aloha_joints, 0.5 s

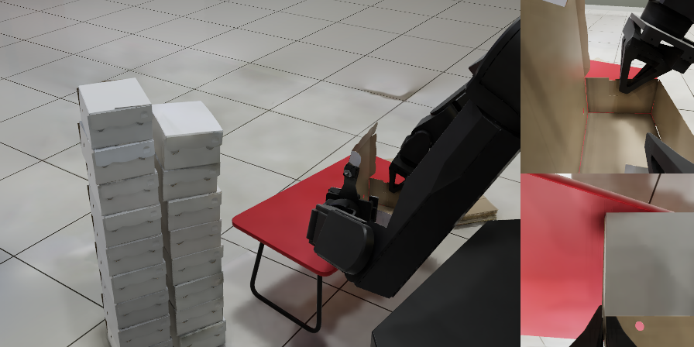R joints -50 37 98 -96 95 49 -27, 399 -172 58, 35 10 -93, -23 97 1, 1. L joints 25 -16 -48 60 12 -43 18, 403 -36 91, 22 -96 -17, -97 -23 2, 64. Camera -272 1057 871, 58 -65 -49, -75 -66 -1
[0.430, -0.282, -0.830, 1.050, 0.205, -0.743, 0.314, 0.64, -0.866, 0.646, 1.707, -1.678, 1.651, 0.851, -0.465, 0.01]

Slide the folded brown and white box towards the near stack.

[0.428, -0.299, -0.828, 1.057, 0.209, -0.746, 0.310, 0.64, -0.866, 0.646, 1.707, -1.678, 1.651, 0.851, -0.465, 0.00]
